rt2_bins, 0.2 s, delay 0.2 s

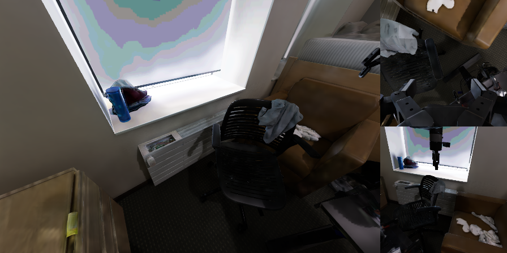R 475 17 332, -1 -1 -100, -62 -78 1, 85. Camera 123 873 487, 74 -15 -66, -19 -98 2

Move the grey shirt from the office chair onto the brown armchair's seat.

0 164 148 100 129 127 131 0
